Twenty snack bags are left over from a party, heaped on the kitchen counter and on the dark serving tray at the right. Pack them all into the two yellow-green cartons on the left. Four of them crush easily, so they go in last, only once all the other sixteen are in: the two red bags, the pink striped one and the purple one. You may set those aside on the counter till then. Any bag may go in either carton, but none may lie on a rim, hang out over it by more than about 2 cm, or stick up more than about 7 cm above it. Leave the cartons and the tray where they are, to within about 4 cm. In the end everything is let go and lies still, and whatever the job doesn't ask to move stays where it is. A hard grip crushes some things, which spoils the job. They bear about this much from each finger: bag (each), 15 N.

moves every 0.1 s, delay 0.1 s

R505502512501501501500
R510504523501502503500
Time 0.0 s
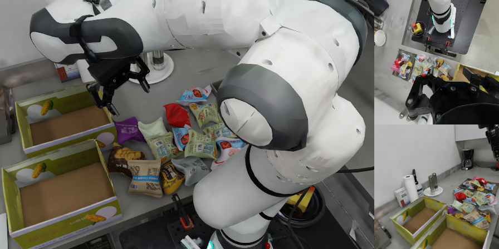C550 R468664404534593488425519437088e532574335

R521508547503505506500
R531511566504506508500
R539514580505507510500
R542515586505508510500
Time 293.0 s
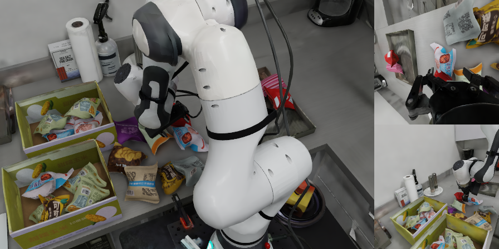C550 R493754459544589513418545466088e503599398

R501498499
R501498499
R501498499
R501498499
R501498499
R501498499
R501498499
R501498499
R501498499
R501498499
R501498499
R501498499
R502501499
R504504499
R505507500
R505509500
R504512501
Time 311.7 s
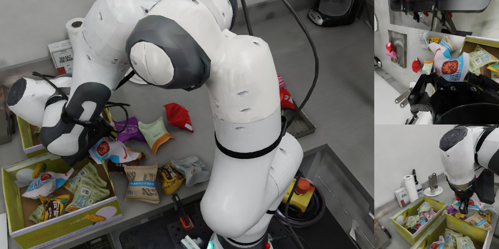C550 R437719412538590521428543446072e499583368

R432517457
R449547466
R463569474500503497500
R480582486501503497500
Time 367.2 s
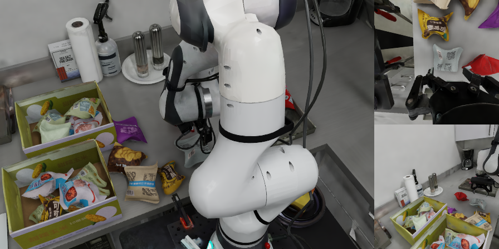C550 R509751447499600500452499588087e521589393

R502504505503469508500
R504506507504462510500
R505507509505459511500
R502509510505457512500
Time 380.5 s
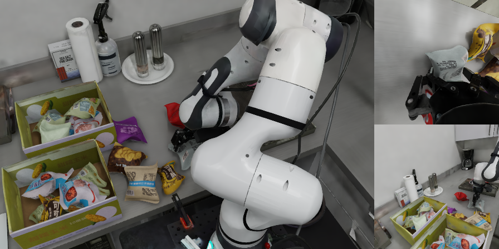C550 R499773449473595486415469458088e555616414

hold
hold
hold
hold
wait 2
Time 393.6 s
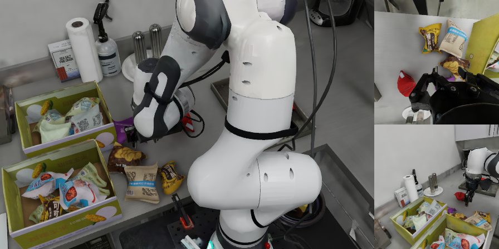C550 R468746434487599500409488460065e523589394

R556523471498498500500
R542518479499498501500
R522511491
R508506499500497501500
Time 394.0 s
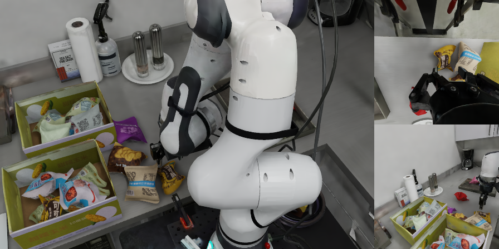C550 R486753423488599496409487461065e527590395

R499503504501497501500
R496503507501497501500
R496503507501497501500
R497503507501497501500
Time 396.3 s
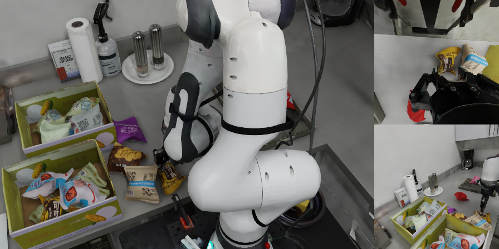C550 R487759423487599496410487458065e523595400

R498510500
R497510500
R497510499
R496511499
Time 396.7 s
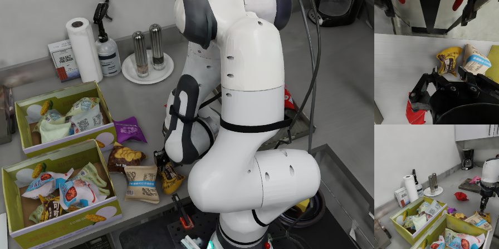C550 R487761424486599496410486458065e522597403

R496511499
R496511499
R497512499
R497512499
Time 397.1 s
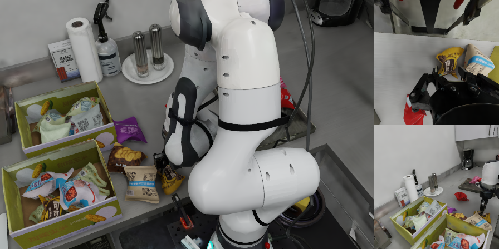C550 R486764423486599496411486457065e520600405

R497512499
R496512499
R496511499
R496511499499503500500
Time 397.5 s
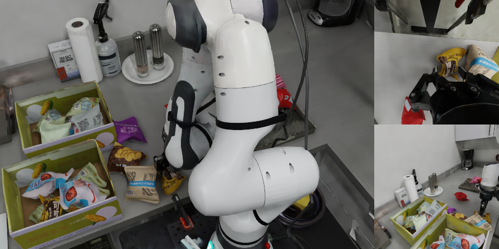C550 R486767423486599496411486456065e518602407

R496511500499503499500
R496512500499503499500
R496512500499504500500
R496511499499504500500
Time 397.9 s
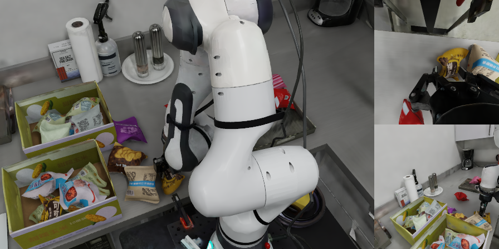C550 R485770423487599496411486456065e516605408

R498509499499504500500
R499507499499504499500
R500500500500500500500
R500500500
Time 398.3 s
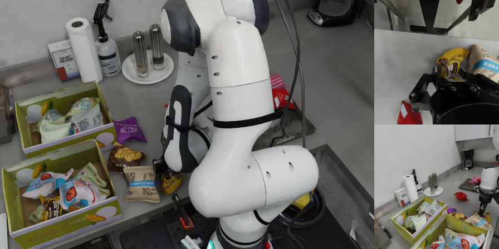C550 R485771423486599496411486456065e515607409

hold
hold
hold
hold
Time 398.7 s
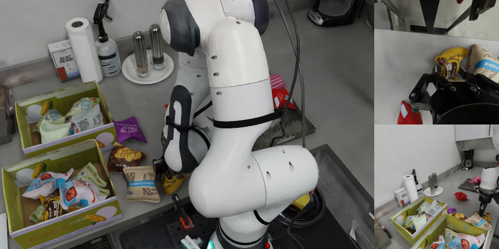C550 R485772423486599496411486456065e515607409

R497497498
R495496497
R495496497
R496499497
R496502498
R497503498
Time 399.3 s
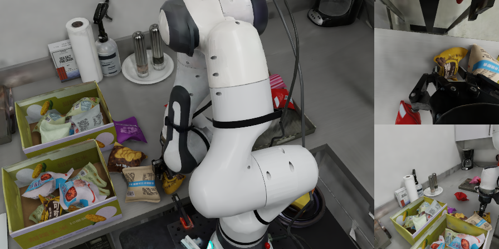C550 R484772423486599496412486455065e514607409

R498503498
R499503499
R499502499
R499502500
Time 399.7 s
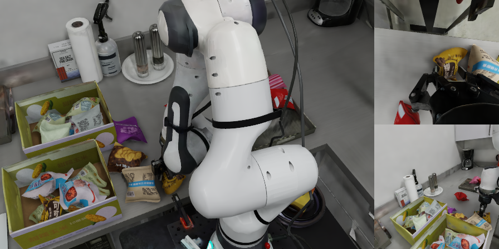C550 R484772423486599496412486454065e513607409

R499502500
hold
hold
hold
hold
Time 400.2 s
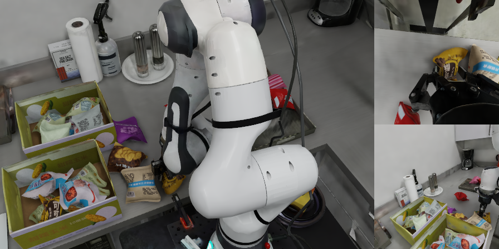C550 R483772423486599496412485455065e513607409

hold
hold
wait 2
R500499500500500500493
R500499500500500500493
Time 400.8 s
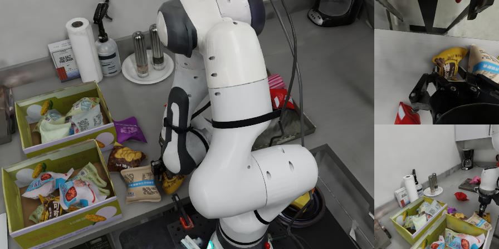C550 R483772423486599496411486456064e513607409

R500499500500500500495
hold
R500499500500500500493
R500499500500500500493
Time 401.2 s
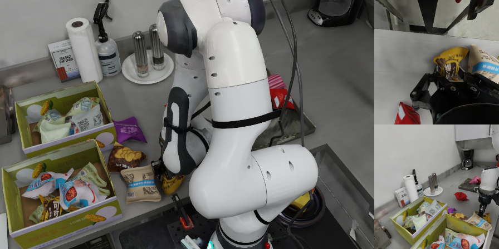C550 R483772423486599496411486456057e513607409

R500499500500500500495
hold
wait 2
R500499499500500500506
R500499499500500500506
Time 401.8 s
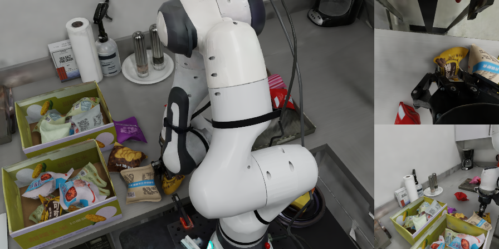C550 R483772423486599496411486456052e513607409

hold
hold
R500499499500500500493
R500499499500500500493
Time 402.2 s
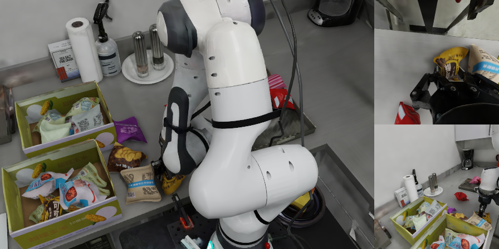C550 R483772423486599496411485456057e513607409

hold
hold
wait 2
R500499499500500500506
R500499499500500500506
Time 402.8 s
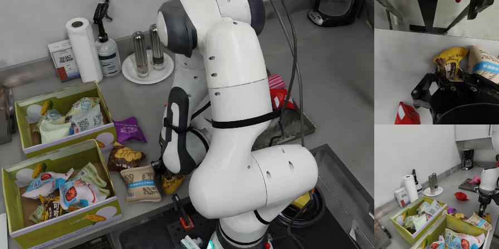C550 R483772423486599496411485456051e513607409

hold
hold
R500499501500500500494
R500499501500500500494
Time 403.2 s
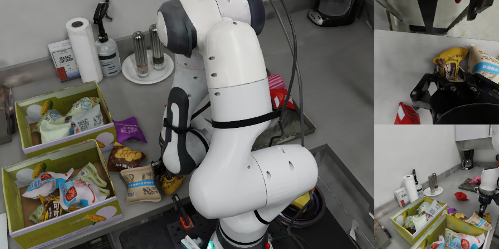C550 R483772422486599496411485456056e513607409

R500499501500500500495
hold
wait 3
R501500500500500500506
R501500500500500500506
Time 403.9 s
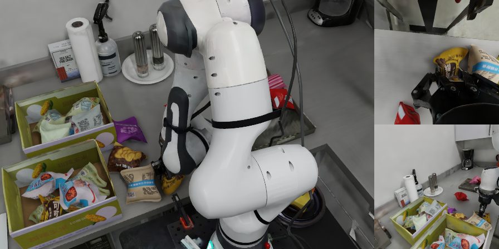C550 R483772422486599496411485456051e513607409

R501500500500500500505
hold
R501500500500500500494
R501500500500500500494
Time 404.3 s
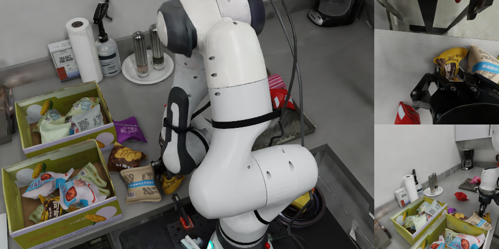C550 R483772422486599496411485456056e513607409

R501500500500500500494
hold
hold
hold
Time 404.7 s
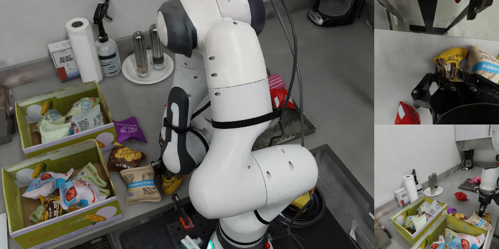C550 R483772422486599496411486456050e513607409

R501501500500500500505
R501500500500500500505
hold
hold
R500501501500500500494
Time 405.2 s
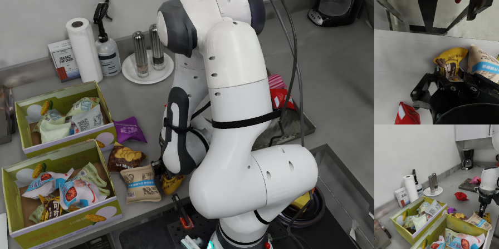C550 R483772422486599496411485456055e513607409

R500501501500500500494
hold
hold
hold
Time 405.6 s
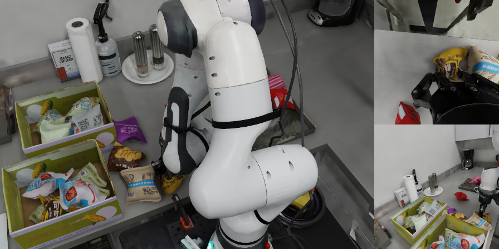C550 R483772422486599496411486456050e513607409

hold
R500499500
R500498500
R500493500
R500489500
R500478500
R499468498
R499455497
R501445497
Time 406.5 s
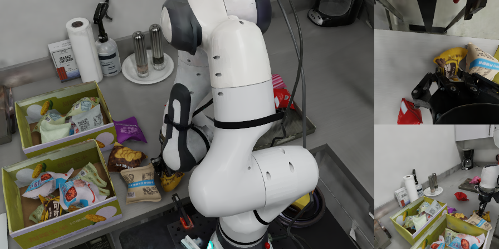C550 R483768423485599496411485457050e517603407

R503445497
R506448496
R507464495
R506479495
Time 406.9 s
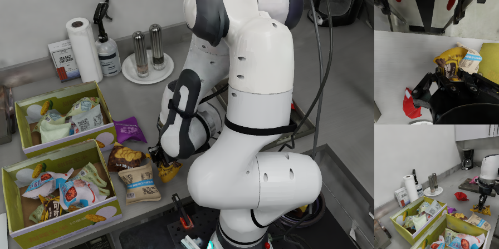C550 R482754424484599496411484458050e527593398

R503490495
R500495496
R499497497
R499497499
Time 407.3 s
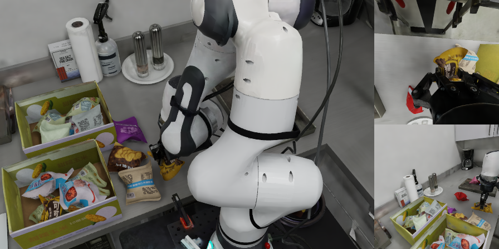C550 R483751423485599496411485458050e529589394

R500497500
R500497501
R500498501
hold
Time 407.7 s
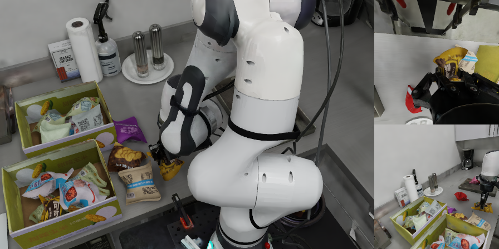C550 R483750422486599496411485456050e530589394

hold
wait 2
R498488499
R497475499
R480458496501493501500
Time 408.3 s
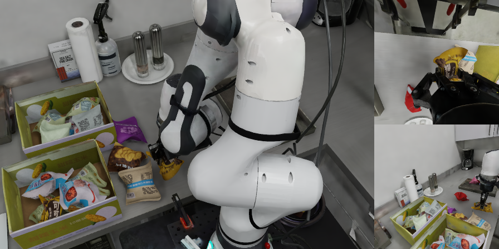C550 R482749422486599495412485456050e531588392

R466447493502486501500
R443454486503474502500
R424462481504464503500e491492485
R409470479504459505500
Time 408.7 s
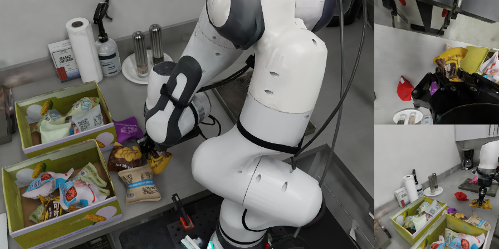C550 R472737419485599494419485443050e534583384

R402476483503458506500
R397479485502457508500
R393481485500457509500
R391485484499457509500
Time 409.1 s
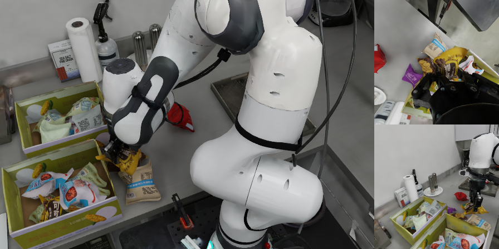C550 R446729412487599494451489414050e528583384

R391489484498457509500
R410515494496468507500
R429539505495479506500
R458564516494488504500
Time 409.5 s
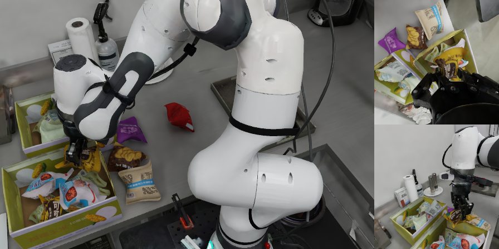C550 R420724408486599493487491401050e520590394

R479580522493493503500
R489576520494496503500
R489566517495497504500e477550533
R486544508496498505522e481536521
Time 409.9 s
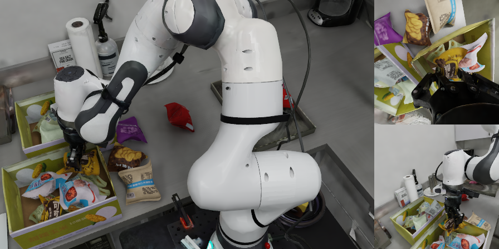C550 R417742415487599489493488401050e513603406

R484526503497498505522
R484514500499498504519
R486509499499498503510
R488509498499498503500
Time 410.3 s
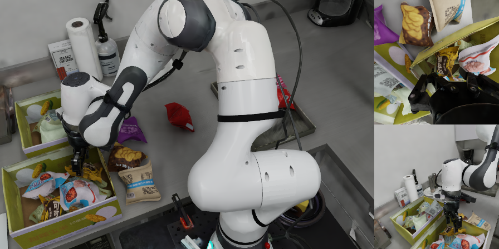C550 R416748417486598487494486401071e511609410

R490510498499498503500
R492510498499499503500
R494508498
R496505498
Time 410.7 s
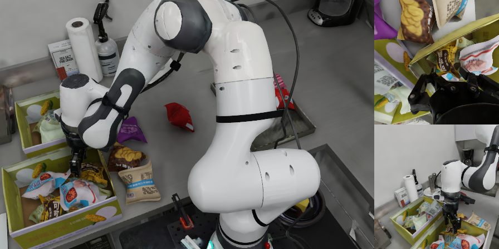C550 R414750417484598488496487401072e509610410

R498502499
hold
hold
R501498500
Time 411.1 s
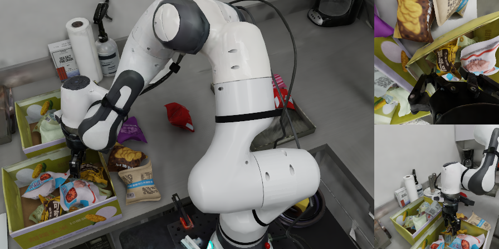C550 R413751416483598486496486401072e509612411

R501498500
R501498500
R503485501
R504472502
R513447503499502500500
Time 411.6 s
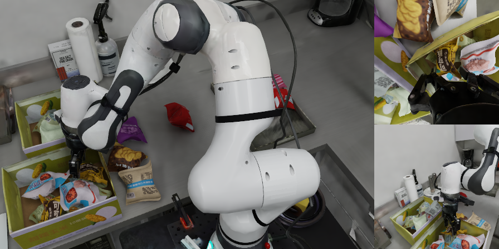C550 R412750416482597486495485401072e510611410

R526427504498504499500
R550427502491515499516
R570437500485526499516
R586466496481534499513
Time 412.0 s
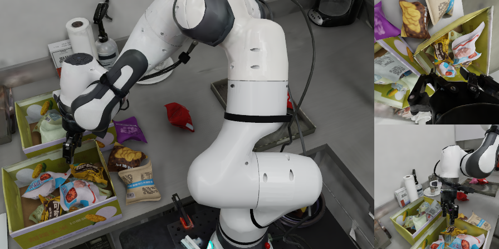C550 R414731418476595481486477404079e521603407

R593490492478538500500
R591511487477540502500
R582521484476542504500
R572527483475544505500
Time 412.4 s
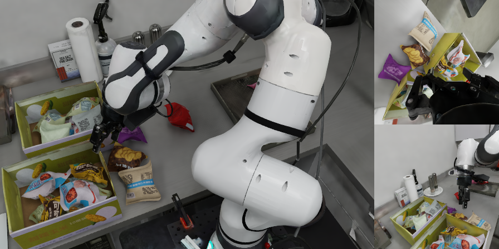C550 R440728419465589472453457423088e544597402

R562529482474545507500
R555539484481533506500
R550548486487521505500e547540511
R530547489493511504500
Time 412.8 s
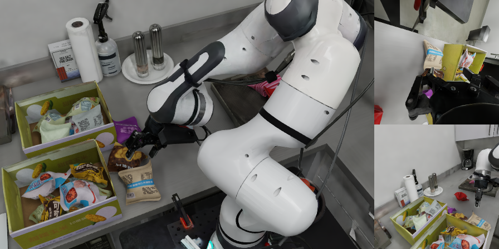C550 R464740416451582470430442458088e563603401

R513542492497504504500
R499525495499501503500
R492512498
R491503500
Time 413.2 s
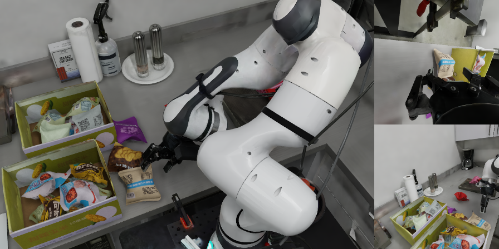C550 R471752413446579470429439466088e568612405

R494500501
R496499501
R497499500
R498499500
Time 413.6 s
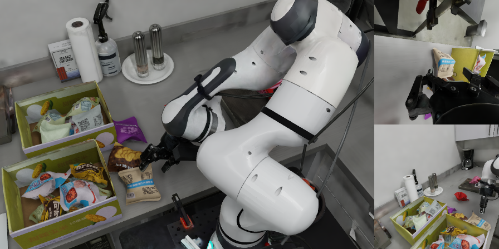C550 R470753413446579470429439465088e568613406

hold
hold
hold
hold
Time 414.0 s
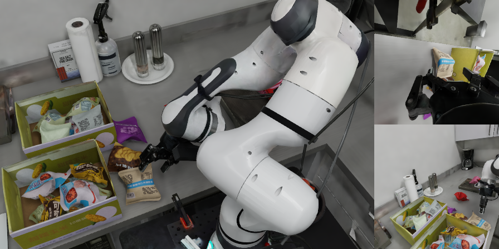C550 R469753413446579470430438464088e568614406

hold
hold
hold
R499502499
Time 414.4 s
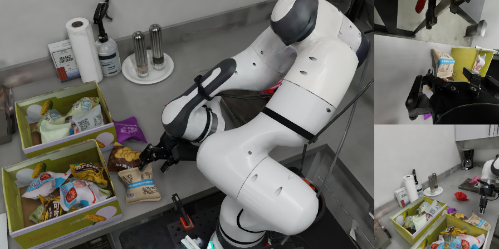C550 R469753413446579470430438465088e568614407

R497504498
R496507497
R494509497
R493510497
R492510497499499500500
R492510498
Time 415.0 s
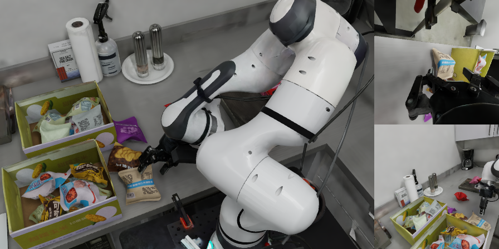C550 R468755412445578470430438466088e568616408

R492510499
R492511498
R493509498
R494509498
